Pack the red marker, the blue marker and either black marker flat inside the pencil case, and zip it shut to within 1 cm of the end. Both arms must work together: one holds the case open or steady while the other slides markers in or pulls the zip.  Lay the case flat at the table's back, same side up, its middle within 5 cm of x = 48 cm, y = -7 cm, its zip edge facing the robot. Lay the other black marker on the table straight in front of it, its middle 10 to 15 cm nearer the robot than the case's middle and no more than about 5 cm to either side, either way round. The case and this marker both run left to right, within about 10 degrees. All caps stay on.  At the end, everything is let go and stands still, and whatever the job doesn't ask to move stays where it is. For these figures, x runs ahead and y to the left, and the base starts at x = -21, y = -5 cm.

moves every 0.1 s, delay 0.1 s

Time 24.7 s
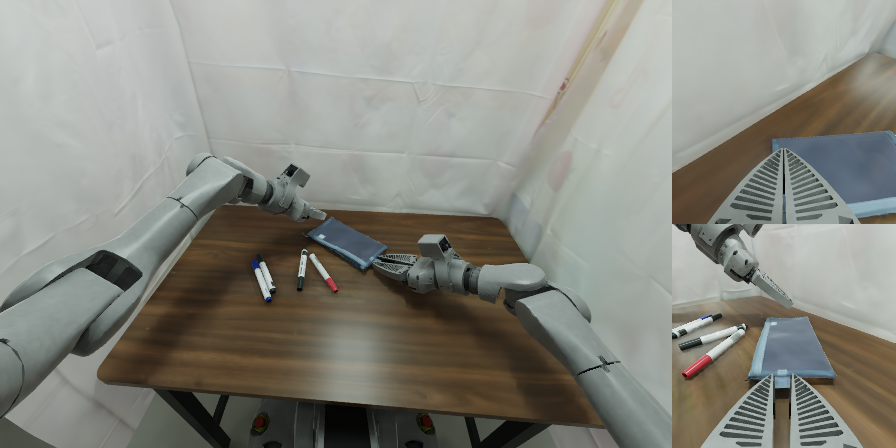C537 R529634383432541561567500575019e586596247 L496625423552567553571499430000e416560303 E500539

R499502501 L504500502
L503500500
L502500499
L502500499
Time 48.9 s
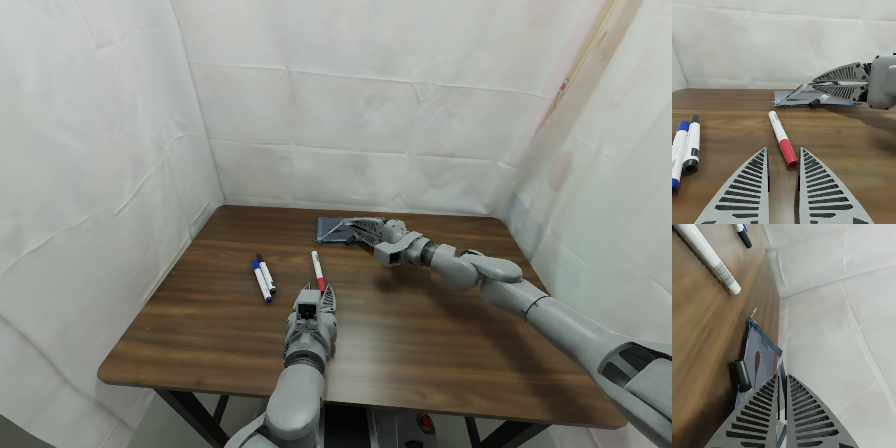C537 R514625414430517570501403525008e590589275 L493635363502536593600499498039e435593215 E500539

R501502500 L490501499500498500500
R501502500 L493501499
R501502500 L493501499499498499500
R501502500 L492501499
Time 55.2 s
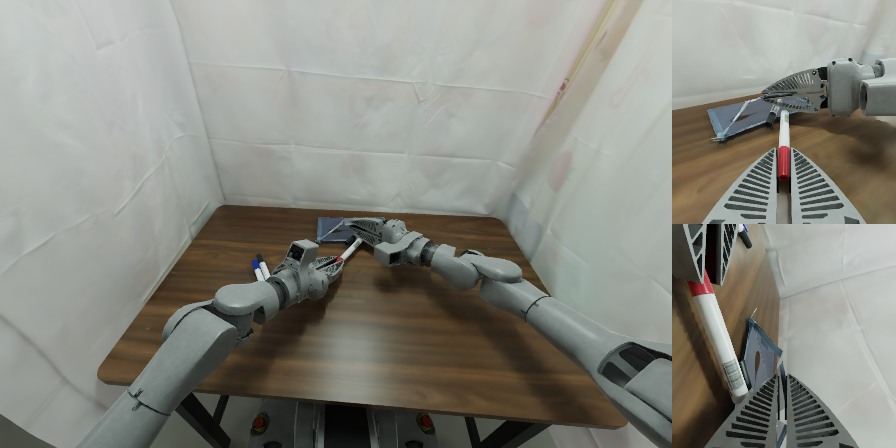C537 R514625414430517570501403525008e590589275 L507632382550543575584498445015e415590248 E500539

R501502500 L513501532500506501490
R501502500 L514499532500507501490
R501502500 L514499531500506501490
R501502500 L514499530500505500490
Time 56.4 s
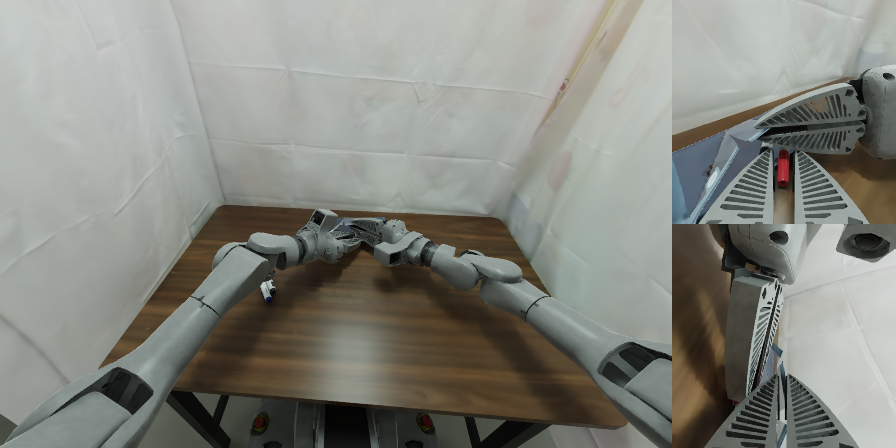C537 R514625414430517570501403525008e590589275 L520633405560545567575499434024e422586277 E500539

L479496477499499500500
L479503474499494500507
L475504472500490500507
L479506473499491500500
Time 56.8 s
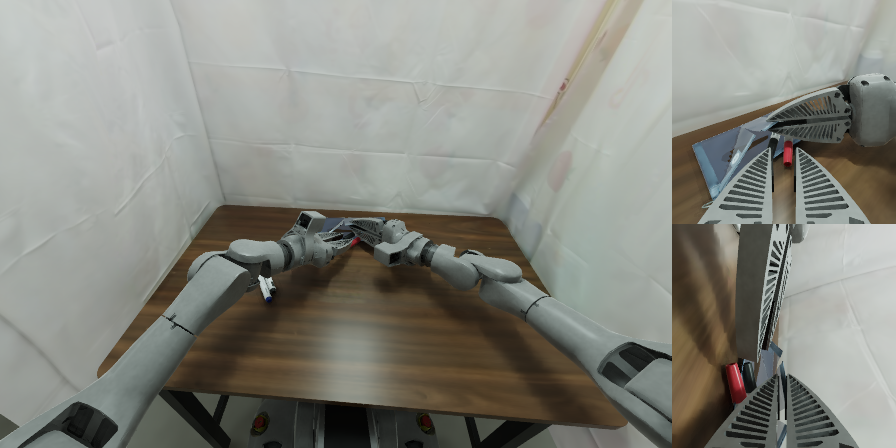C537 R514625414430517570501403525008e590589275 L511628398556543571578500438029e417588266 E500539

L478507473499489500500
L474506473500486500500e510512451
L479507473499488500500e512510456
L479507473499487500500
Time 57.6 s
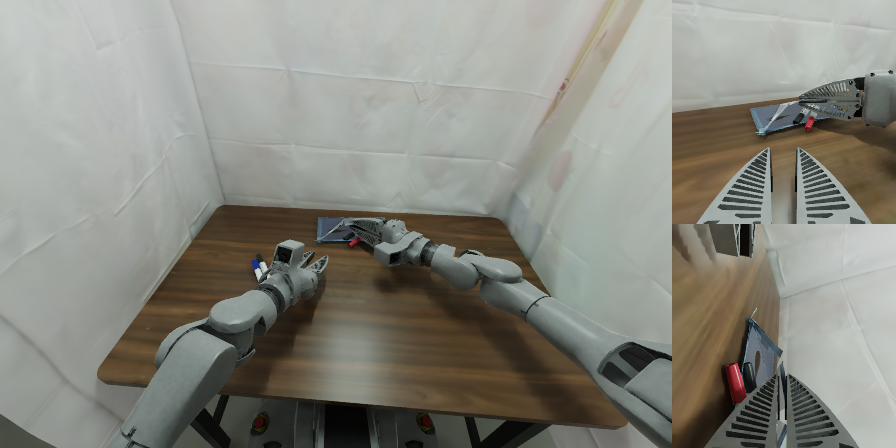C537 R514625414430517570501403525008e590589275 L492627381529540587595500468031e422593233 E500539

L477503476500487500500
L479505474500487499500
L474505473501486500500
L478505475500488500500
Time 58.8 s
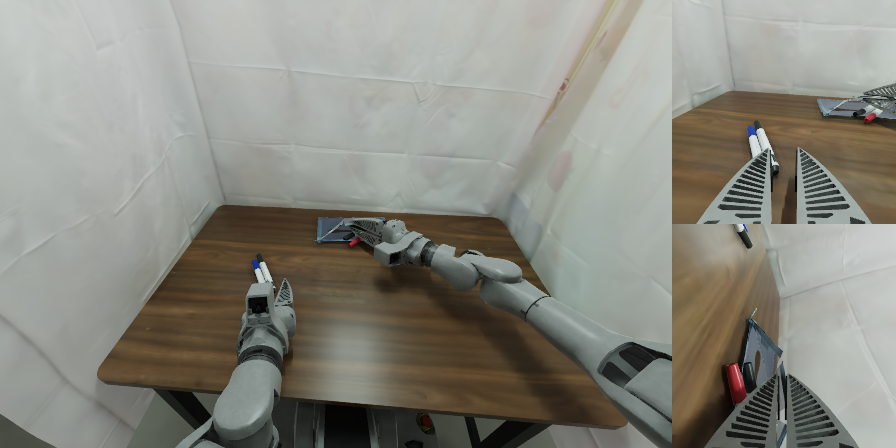C537 R514625414430517570501403525008e590589275 L467628360488536592599498514031e435588204 E500539

L492505491499496501500
L494505492499496500500
L495504493500497500500
L496504494500497500500
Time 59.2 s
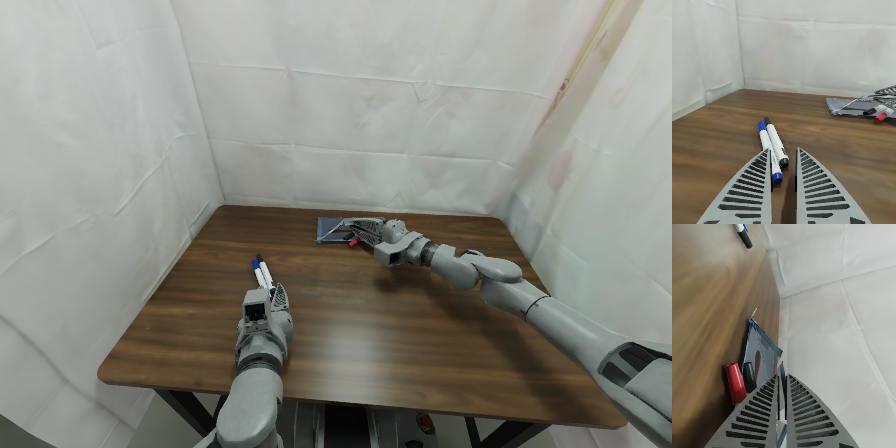C537 R514625414430517570501403525008e590589275 L464629358483536592598498519031e437587202 E500539

L495504494
L495503493499497501500
L495503494
L499503496
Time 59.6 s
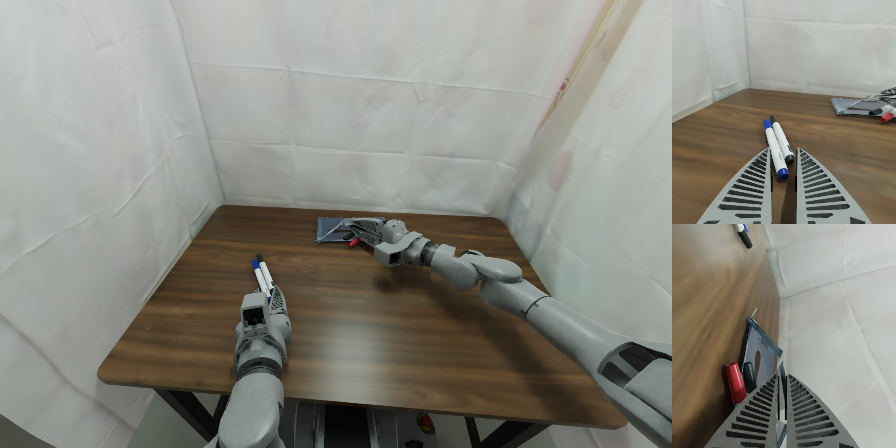C537 R514625414430517570501403525008e590589275 L462630356480536591598498522031e438586201 E500539

L499503498
L499503498
L499502498
L499502498
L500502498
L500502499
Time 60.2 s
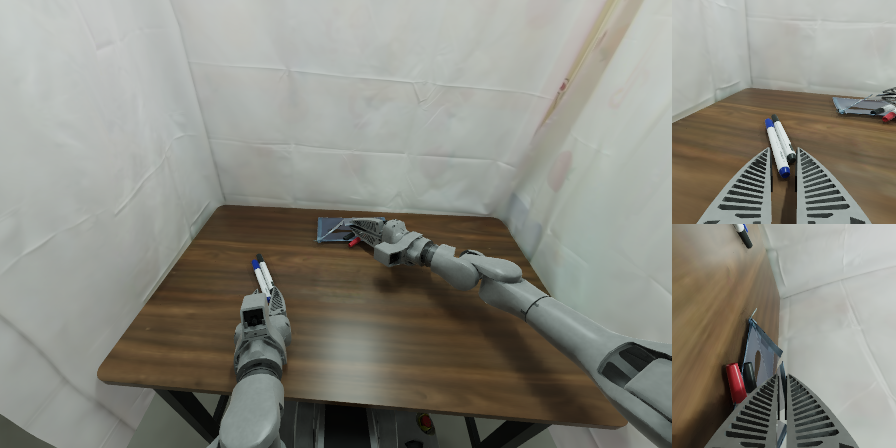C537 R514625414430517570501403525008e590589275 L462630356479536591597499523031e438586201 E500539

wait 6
L500509503
L499516506
L499510507
L495503503
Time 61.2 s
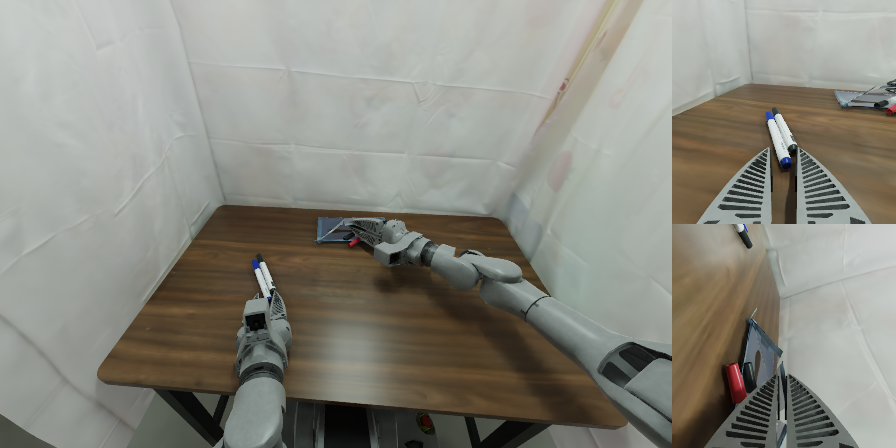C537 R514625414430517570501403525008e590589275 L461635356478537591597500523031e438587202 E500539

L491502500501499499500
L492502499
L494502498500499499500
L494500497
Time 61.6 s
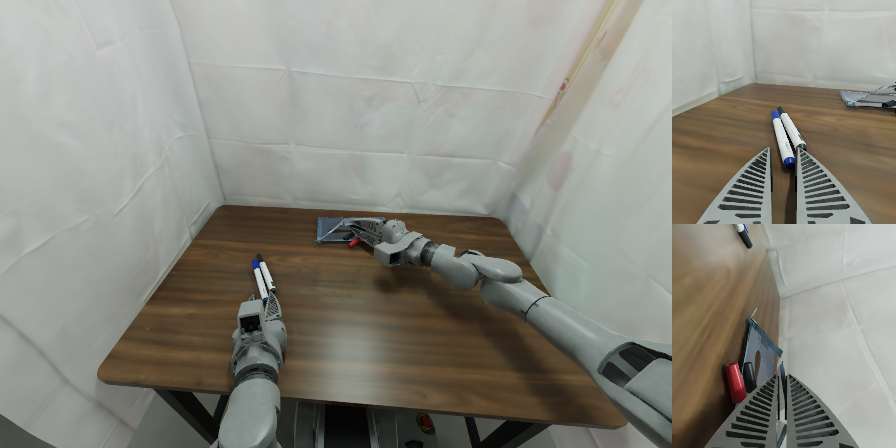C537 R514625414430517570501403525008e590589275 L458636356477536591597499525031e437587202 E500539

L494500497500499499500
L495500498
L495500498500498500500
L495500498
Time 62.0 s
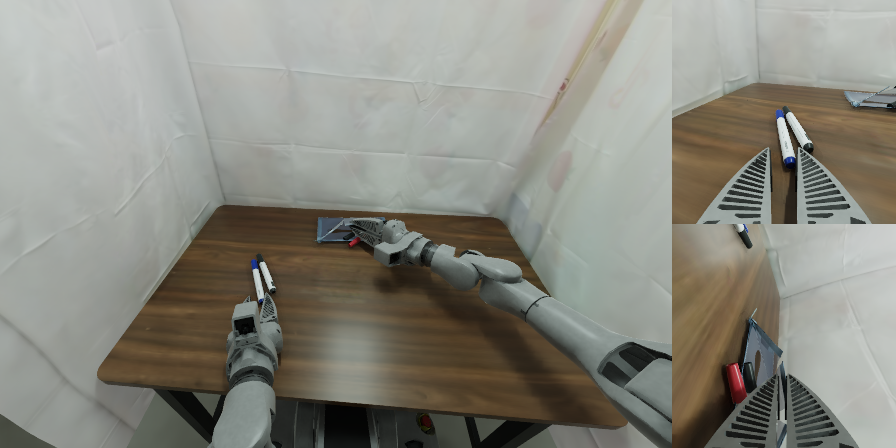C537 R514625414430517570501403525008e590589275 L456636355476536590597499526032e437586201 E500539

L496500498
L498500499
hold
hold
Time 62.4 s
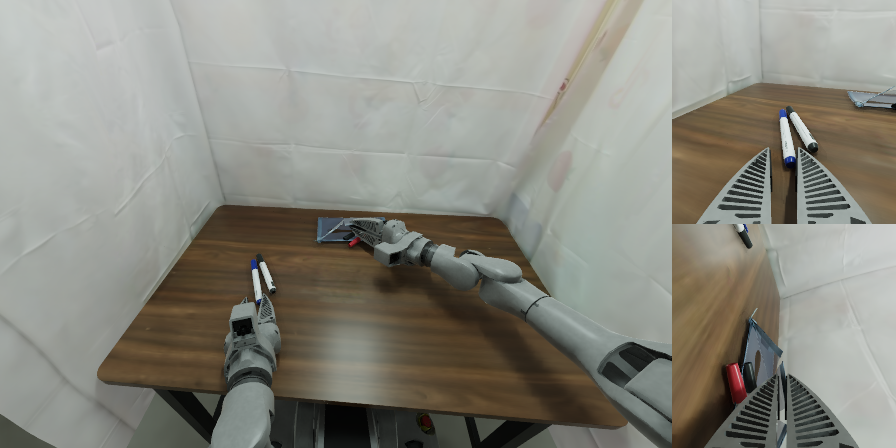C537 R514625414430517570501403525008e590589275 L455636355475536590596499527032e437586200 E500539

hold
hold
hold
hold
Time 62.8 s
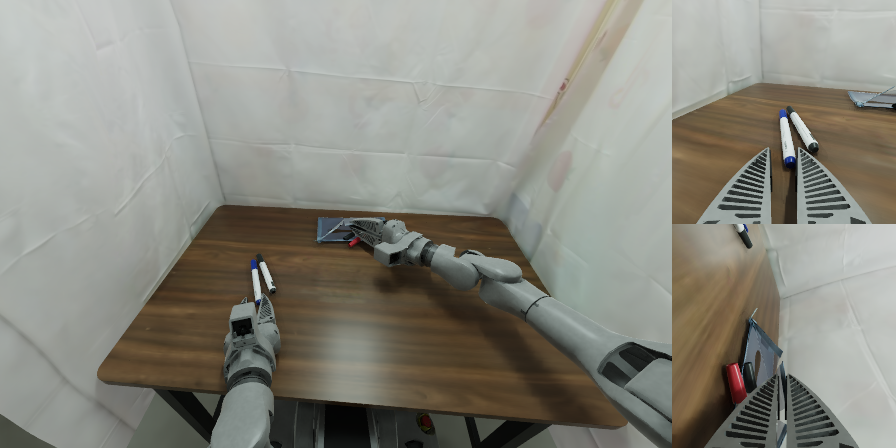C537 R514625414430517570501403525008e590589275 L454636355475536590596499527032e437586200 E500539

hold
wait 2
L502499503497497499500
L504497505495494498500
L504497508495494498494
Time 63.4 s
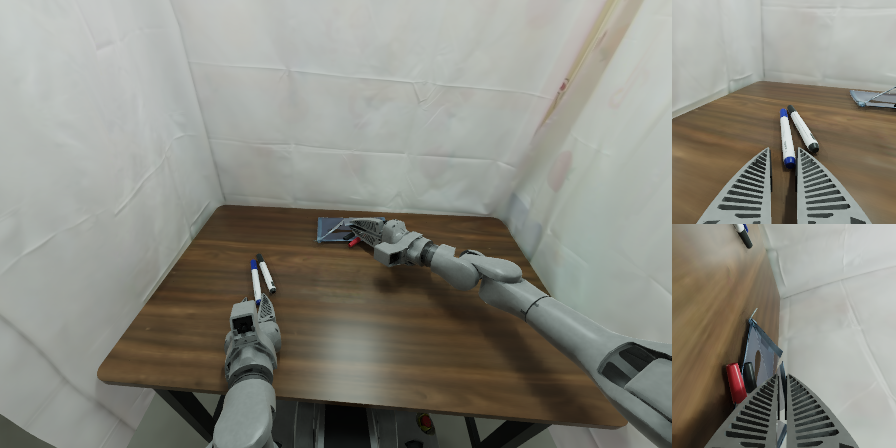C537 R514625414430517570501403525008e590589275 L455636355473538588595499530032e439586201 E500539

L502498510497496499494
L499499510
L498500510
L498501507500500500482
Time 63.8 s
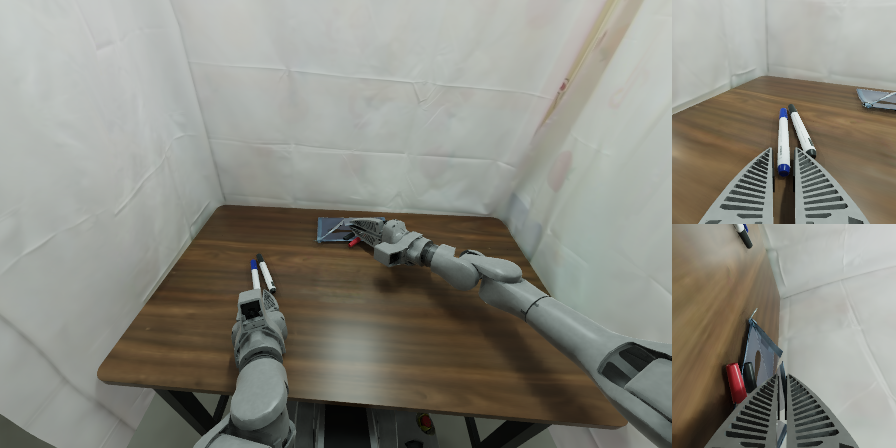C537 R514625414430517569501403525008e590589275 L455635358470542585594499534026e444589205 E500539

L500500504500500500482
L501499502500500500493
L501499502500500500494
L502487502500501500494
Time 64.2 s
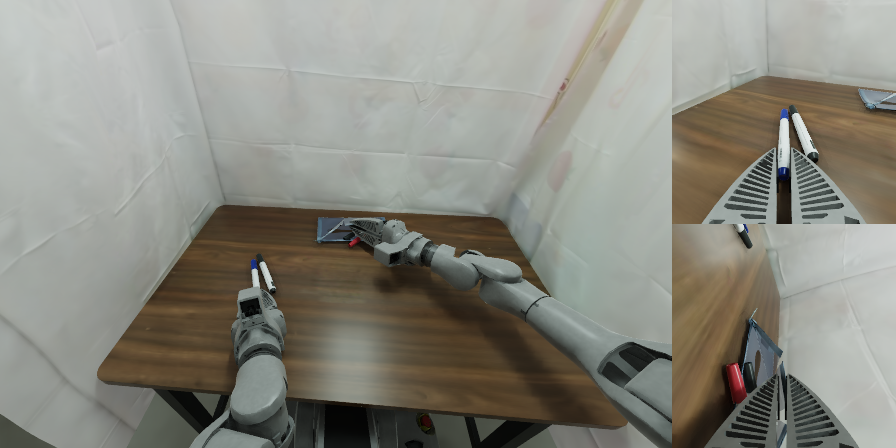C537 R514625414430517569501403525008e590589275 L455636359469542585594499534015e444590206 E500539

L503475502
L514479505501507500490
L523489506500512500490
L530497507500516501490
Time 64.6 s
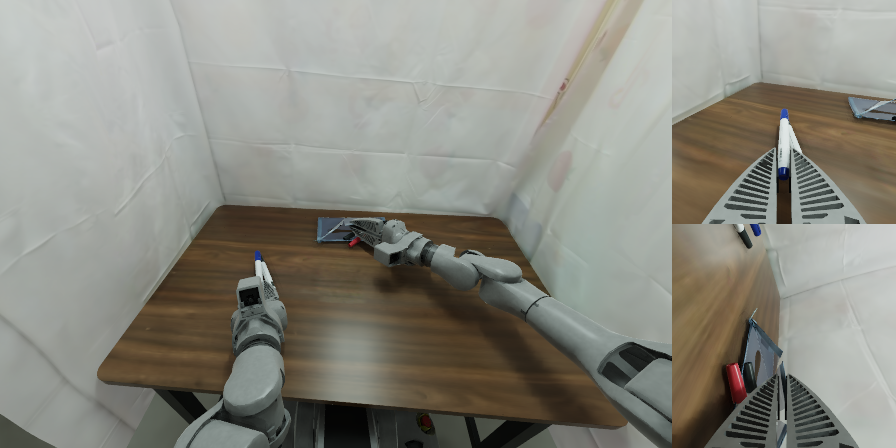C537 R514625414430517569501403525008e590589275 L459629360475542587596498528015e442590206 E500539

L533499508500517501490
L534499509500518501490
L534498510500518500490
L533499510501518500490
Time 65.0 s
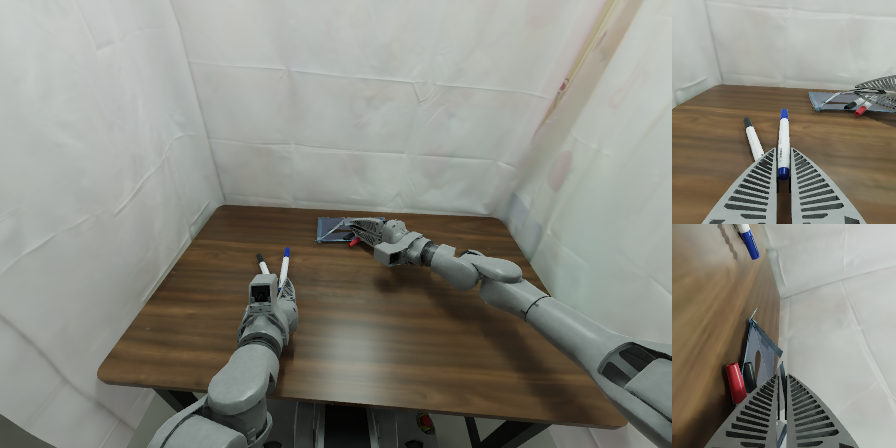C537 R514625414430517569501403525008e590589275 L473629363497543590600498504015e433589209 E500539

L533498510501518501490
L533499510501518501490
L533500510500517501490e483502524
L519500507500510501490e492502515
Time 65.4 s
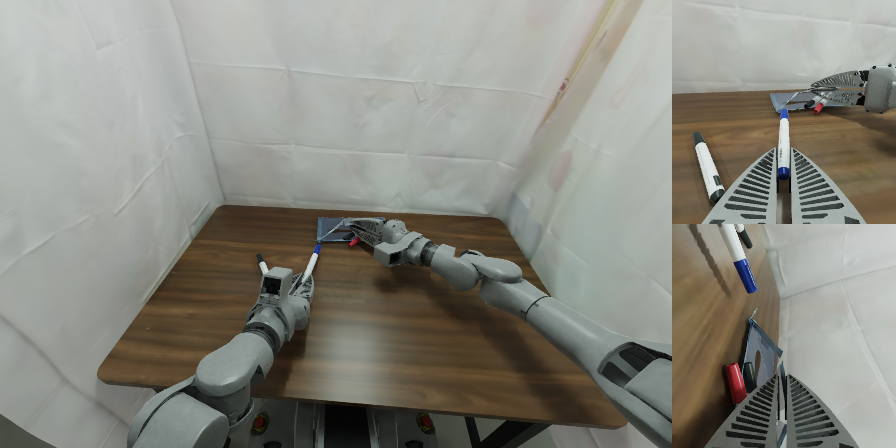C537 R514625414430517569501403525008e590589275 L487629365521542588598498478015e424589216 E500539

L516499507501509500490
L520500507501511500490
L520499508501511501490
L511498506501506501490
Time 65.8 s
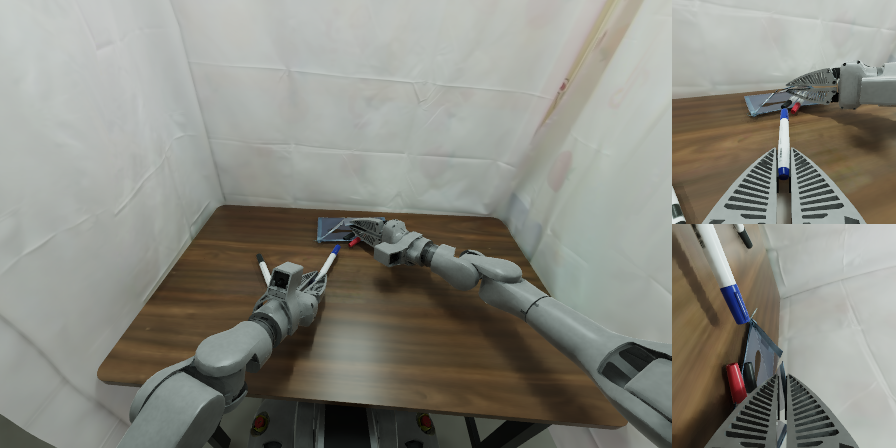C537 R514625414430517569501403525008e590589275 L495629367534542584593498464015e420590222 E500539

L509499504500505500490
L512500503500506500490
L510500504500505501490
L508500503500504500490
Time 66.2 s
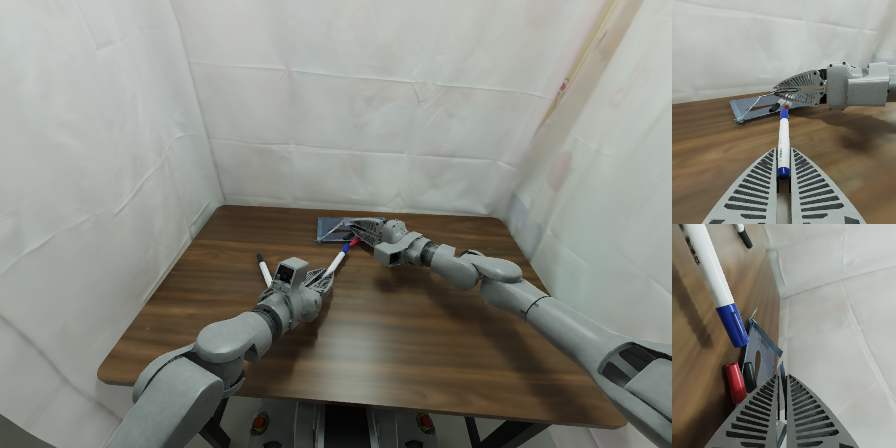C537 R514625414430517569501403525008e590589275 L500629368540542581590499456015e417590227 E500539

L508500502500504500490
L507500503500504500490
L507499503500503500490
L506499502500503500490
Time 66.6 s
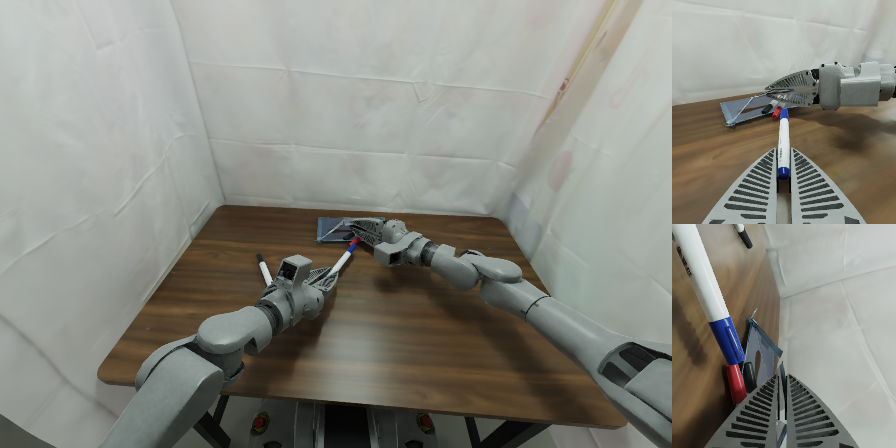C537 R514625414430517569501403525008e590589275 L502629369544542579588499452015e416590230 E500539

L507500501500503500490
L504501501
L502500501
hold
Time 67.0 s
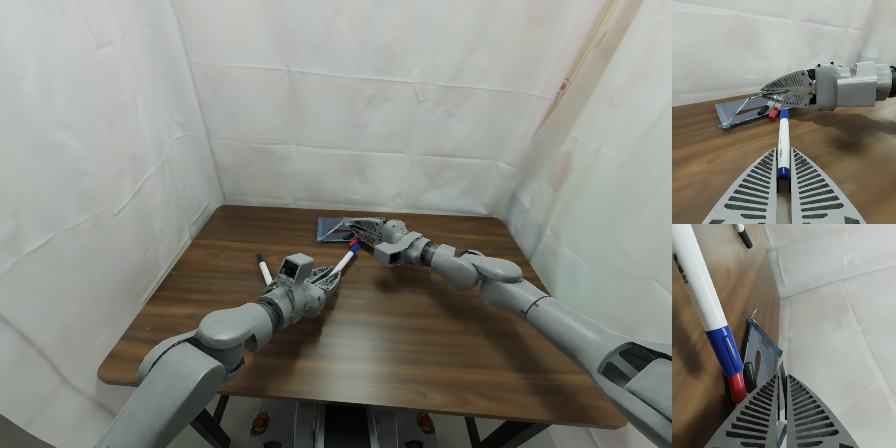C537 R514625414430517569501403525008e590589275 L504629369546542578586499450015e416590233 E500539

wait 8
L507504512500501500490
L513507524499502501490
L514504532499502501490
L513502534500503501490
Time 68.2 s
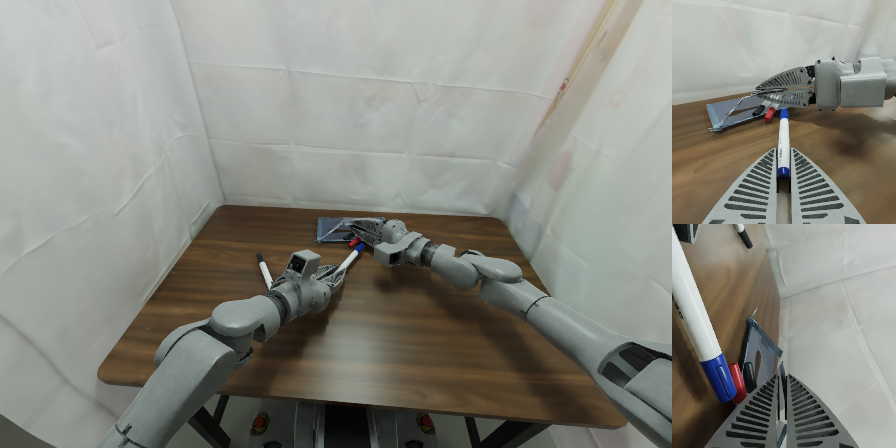C537 R514625414430517569501403525008e590589275 L508632374548544576585498447015e417591239 E500539

L513501533500505501490
L512499533500506501490
L512498533500507501490
L512498531500507501490
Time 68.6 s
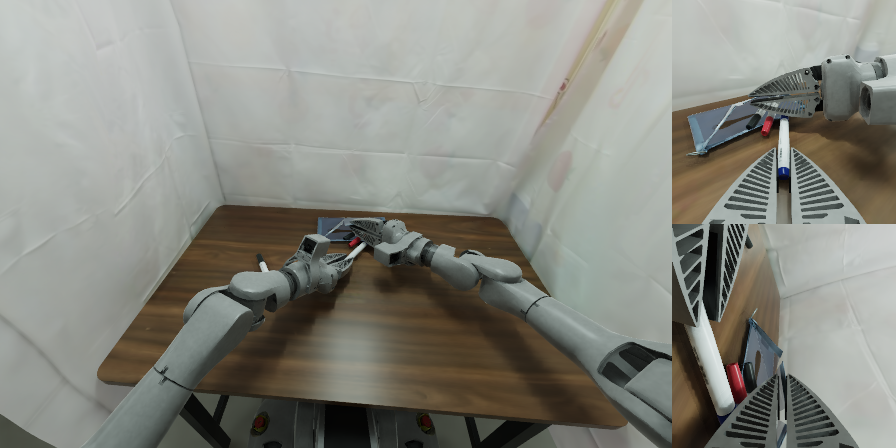C537 R514625414430517569501403525008e590589275 L514633386553545571581499441015e419592255 E500539

L510497529500505500490
L510497526501504500490
L511498519
L509498515
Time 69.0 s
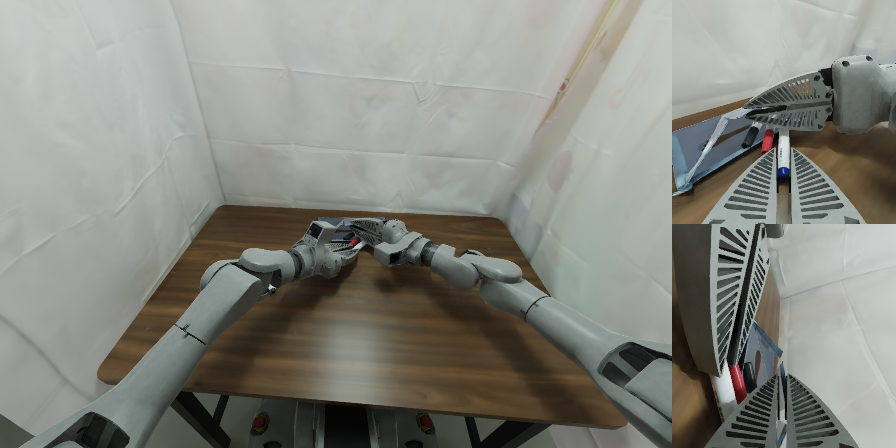C537 R514625414430517569501403525008e590589275 L518634395558546567576499435015e420589267 E500539

L505498509501500500514
L501498505501500500512
L491495491500499500510
L481491479
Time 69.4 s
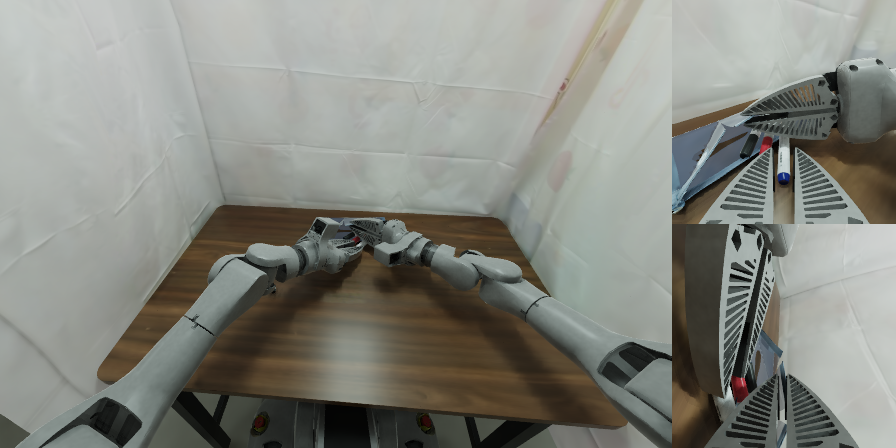C537 R514625414430517569501403525008e590589275 L520633397559546567576499435025e422589270 E500539

L482495479
L495503483501493500475
L505504485502486499475
L513508490501485498492
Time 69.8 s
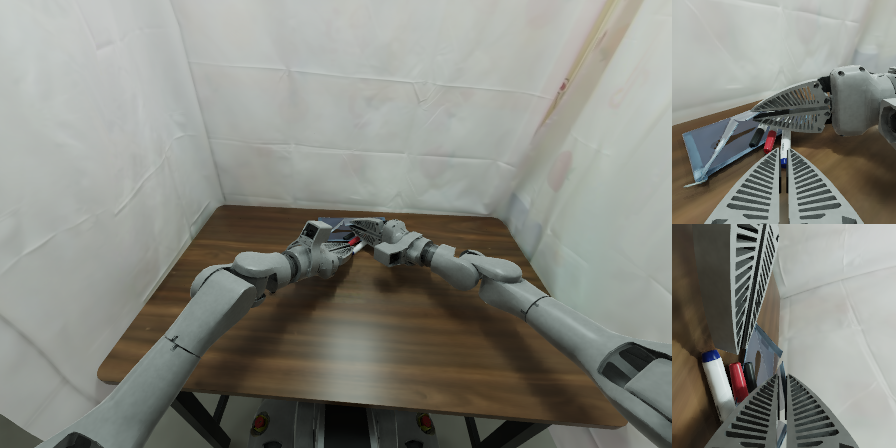C537 R514625414430517569501403525008e590589275 L515631392554544572580500440004e420591261 E500539

L516510497501486497500
L509508512501489498500
L503507521500493499500
L492502530501494500500
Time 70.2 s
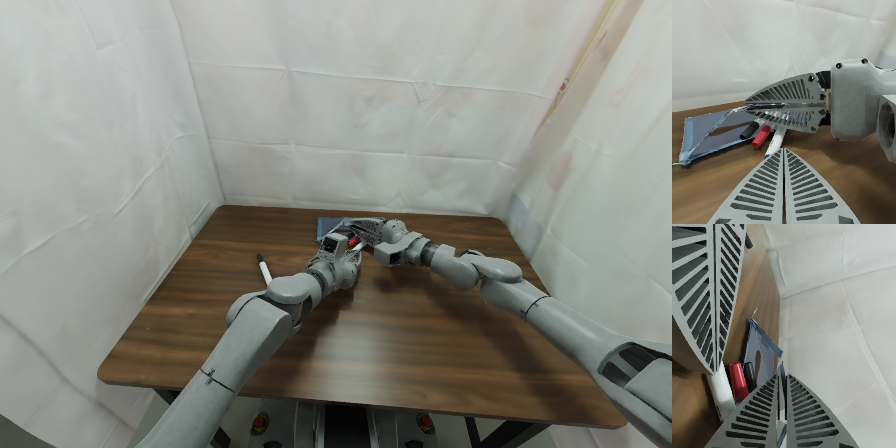C537 R514625414430517569501403525008e590589275 L520635392542543580589498454000e432596256 E500539

L487498531501494500500
L488496521501495501500e510501508
L490496518501495501500e510501507
L490499517500496500500
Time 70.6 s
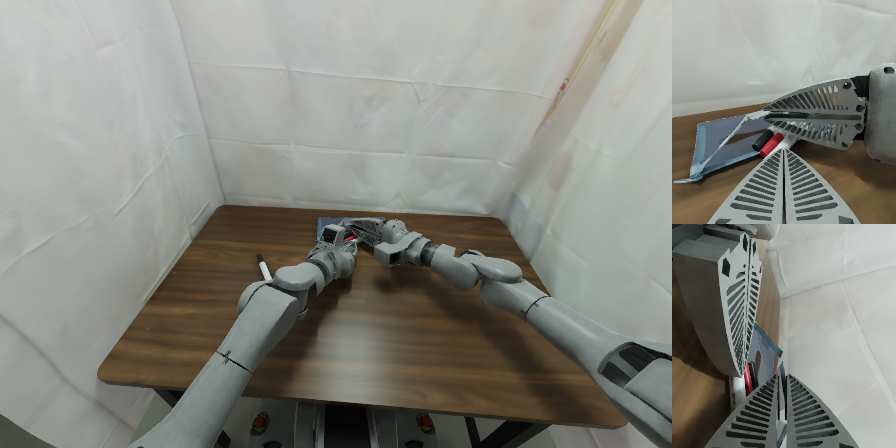C537 R514625414430517569501403525008e590589275 L517635402537542583592499460000e436596261 E500539

L488499518500496500500
L492498513500497500500
L495498510500497500500
L494499510
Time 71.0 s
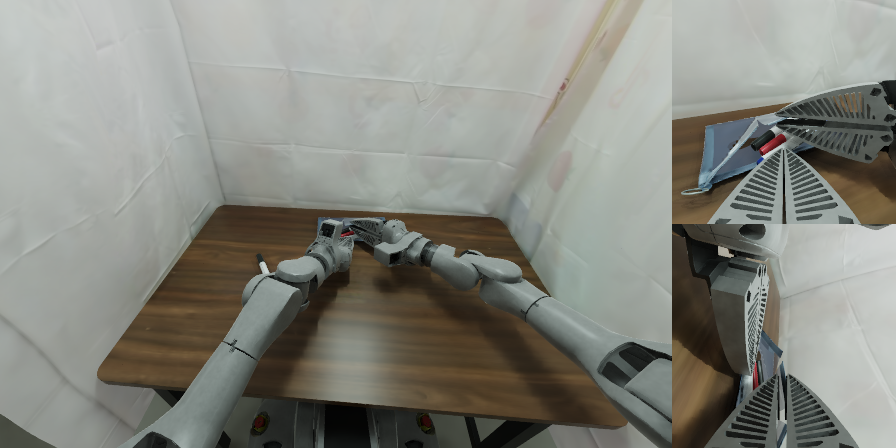C537 R514625414430517569501403525008e590589275 L515635407533542584593499464000e438596264 E500539

L493499510500497500500
L494499509
L495499507
L494499507501498500500
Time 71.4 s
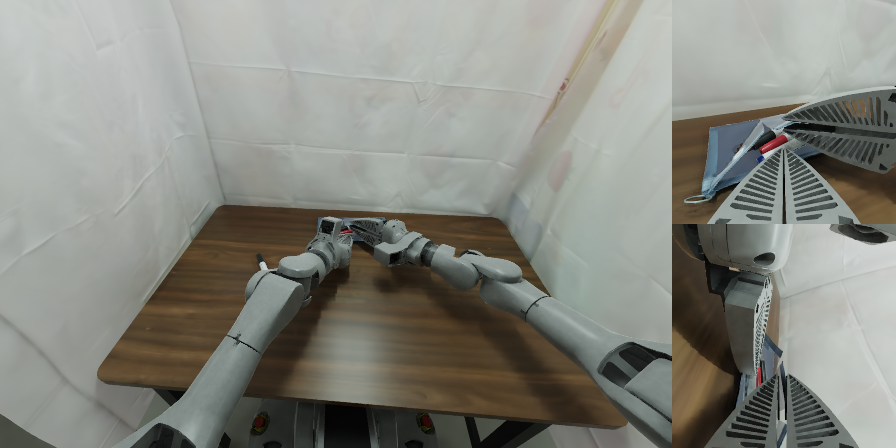C537 R514625414430517569501403525008e590589275 L513635410532543585594499466000e439596265 E500539

L495498508
L495498507
L495498505
L497498503
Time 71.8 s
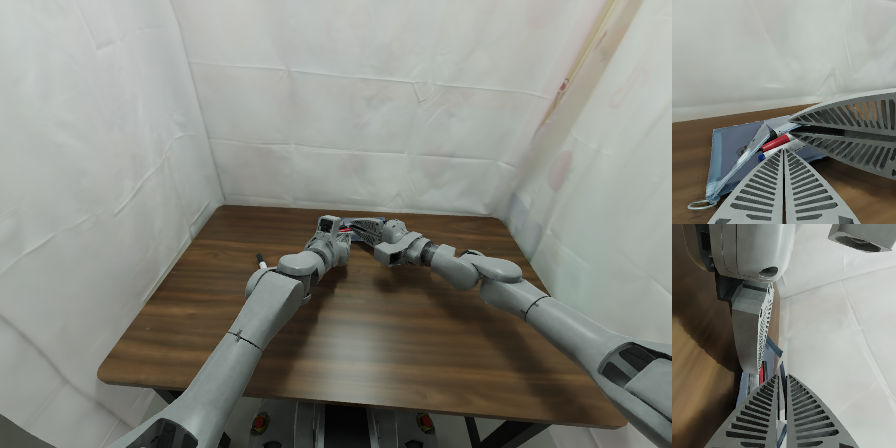C537 R514625414430517569501403525008e590589275 L512635412531542585594499467000e439596266 E500539

L497498502
L497499502
L497499502
L499499501
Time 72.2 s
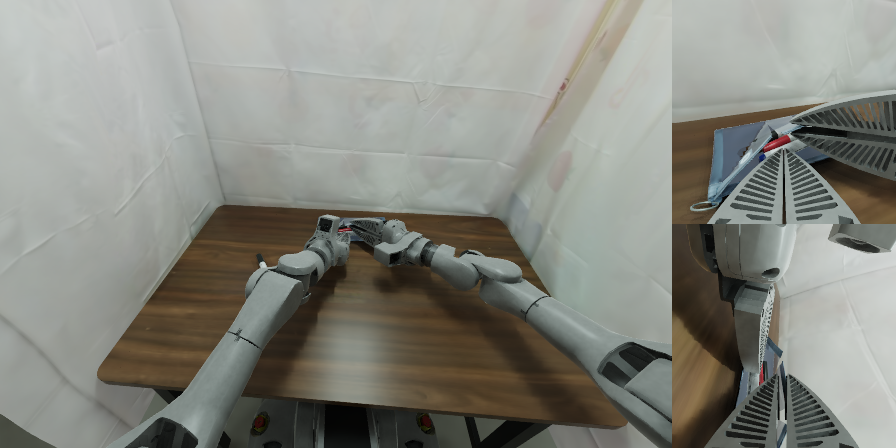C537 R514625414430517569501403525008e590589275 L512635412531542585594499467000e439596266 E500539

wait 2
L493497487500501500500
L487494474500504500500
L489500470498505501500
L482498479495508503500
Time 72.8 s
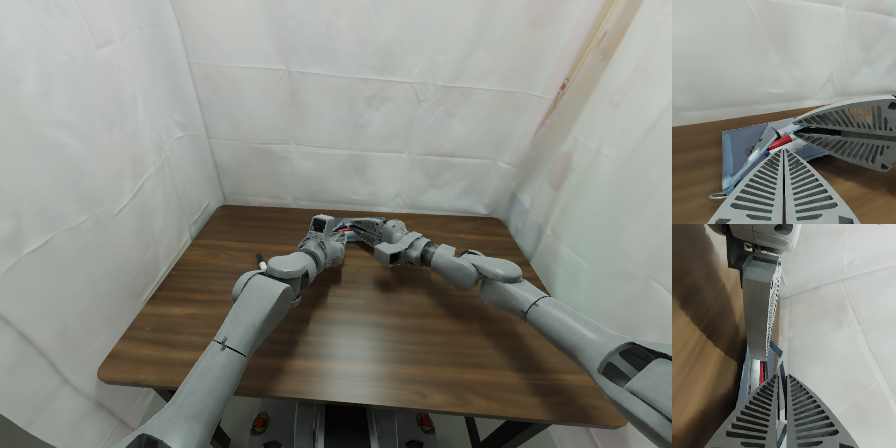C537 R514625414430517569501403525008e590589275 L509631407533541585593499465000e434596263 E500539

L475491486493512503500
L479492495496507503500
L481491504496508504500
L479488508493512505500
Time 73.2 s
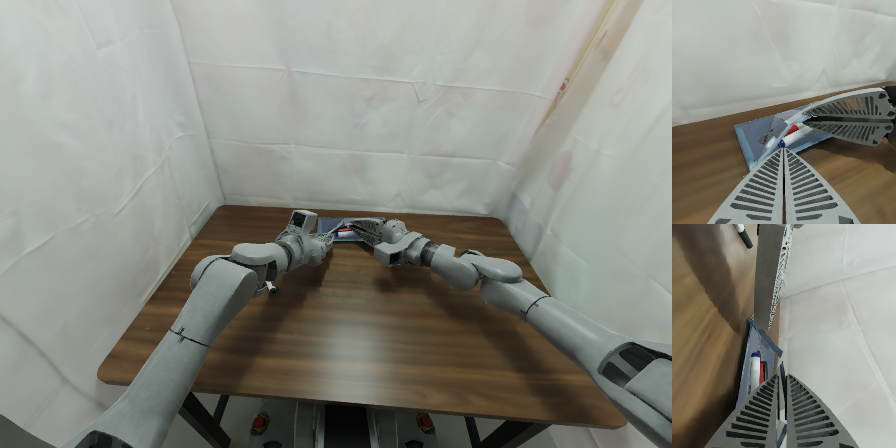C537 R514625414430517569501403525008e590589275 L501629402541548577589499454000e423591264 E500539

L473485513494509506500
L480489515494511506500
L485492517493515506500
L489495524493517507500
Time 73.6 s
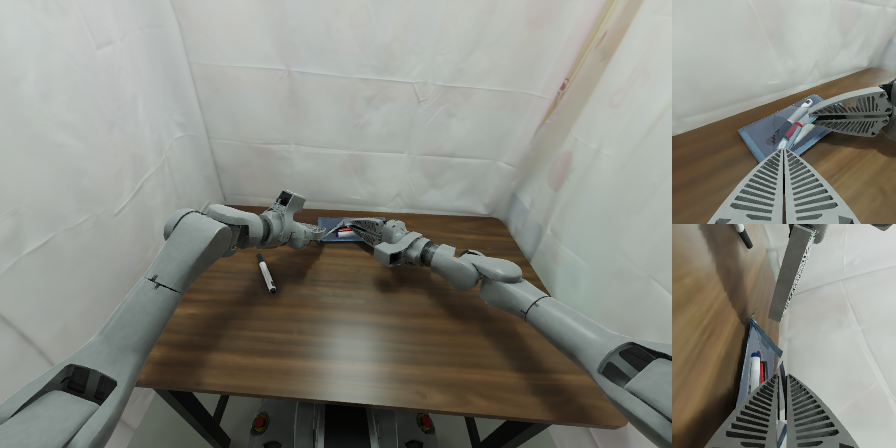C537 R514625414430517569501403525008e590589275 L495625405550558564579499439000e414580278 E500539

L497498527495517507500
R501501501499500499516 L501497530496517507500
R501501501499500499516 L503497530497517507500
R501498490498505500510 L500501524499510504500
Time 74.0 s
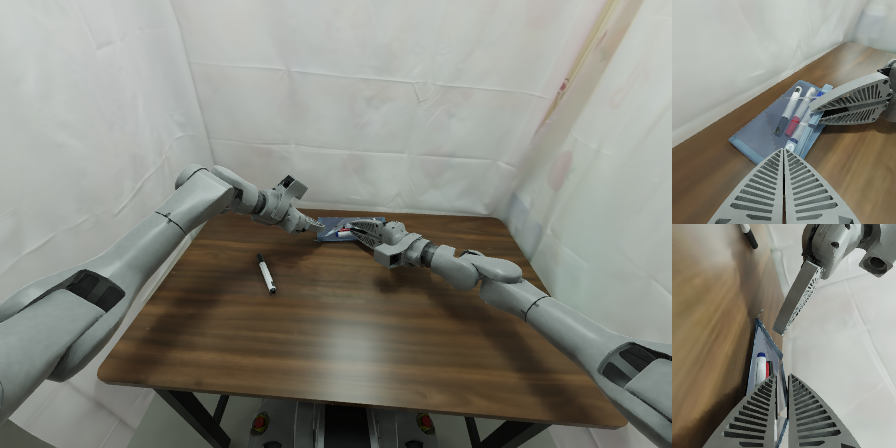C537 R514627413430519569499404526018e590589273 L496629412558569543561499421000e412562299 E500539

R500501477496509499500 L500507515500504501500
R498506470494511497477 L500515503
R496507471494512496477 L500514499
R491503478495513494494 L499510498
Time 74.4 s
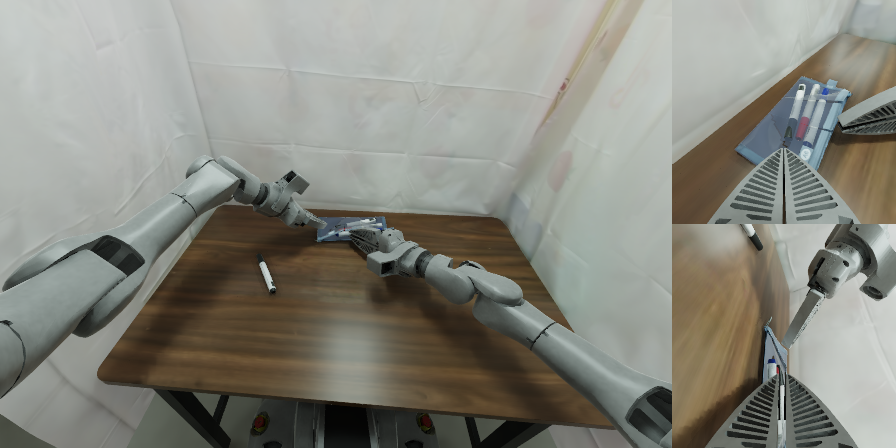C537 R514629405440526575498405532003e591593261 L496631417560570540555500417000e417555307 E500539

R485501483495515492500 L498509496
R479498487496515492500 L498509496
R477495490496516493500 L498509496
R475495493496515493500 L498508496
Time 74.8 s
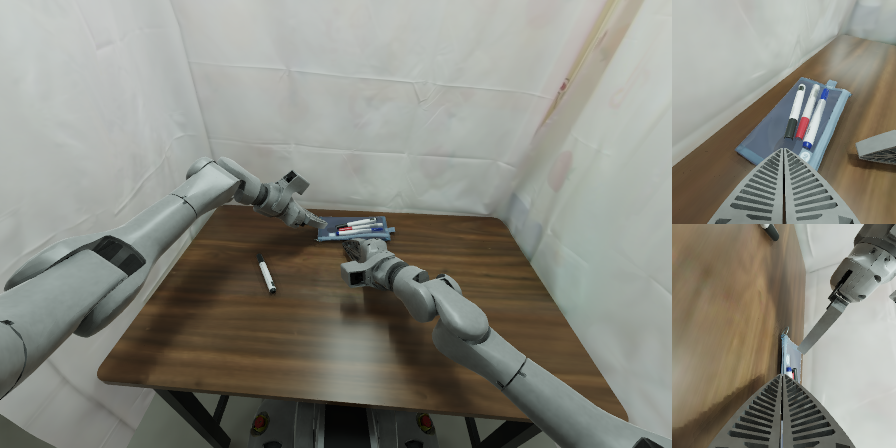C537 R508632397461539583492408539000e582597251 L496631418560569540555500417000e417555307 E500539

R472493496497514494500 L498508496
R469494501499510497500 L498509496
R464497504499506499500 L498509496
R471499504499503499500 L498508496
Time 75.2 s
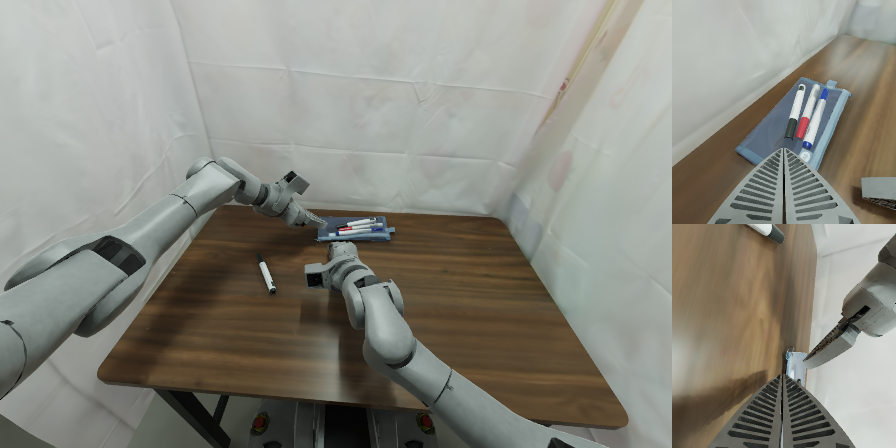C537 R496632395478545587490410543000e564599251 L496631418560569540555500417000e417555307 E500539

R472499506 L498508496
R474501507 L498508496
R476500506 L498508496
R481498506 L498508496
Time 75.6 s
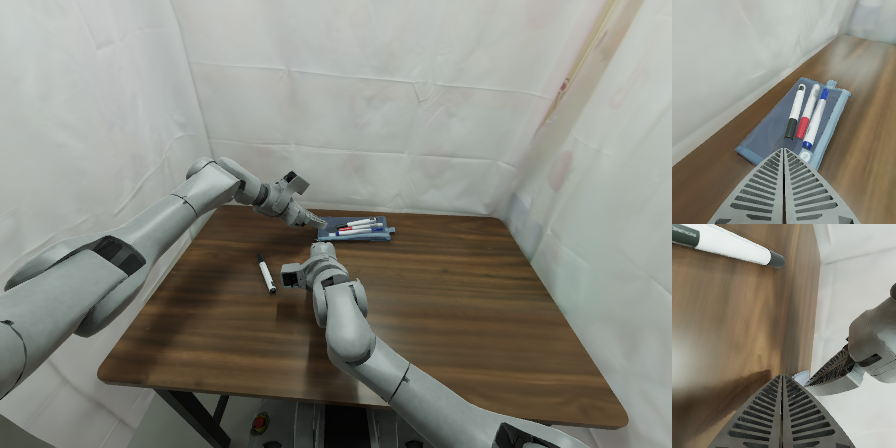C537 R485634396480546587489411544000e553598255 L496631418560569540555500417000e417555307 E500539

R488498505 L498508496
R494498508 L498508496
R497499511 L498508496
R498499511 L498508496
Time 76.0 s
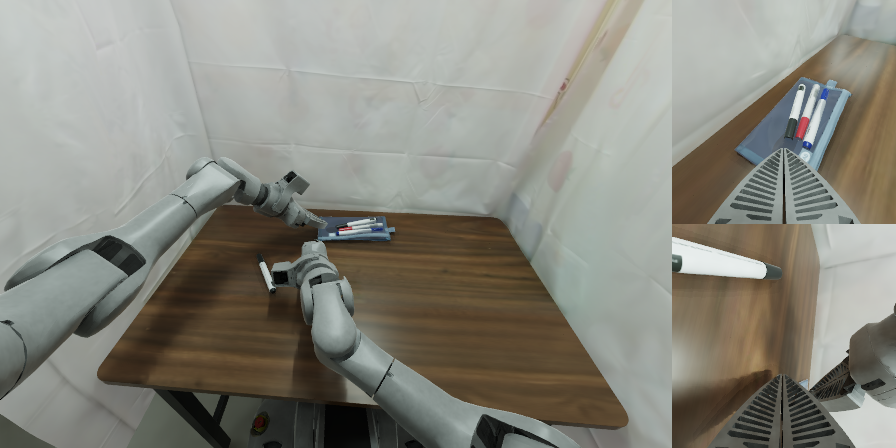C537 R481634398480545587489411544000e548597256 L496631418560569540555500417000e417555307 E500539

R499499510 L498508496
R499499509 L498508496
R499500509 L498508496
R500499509 L498508496
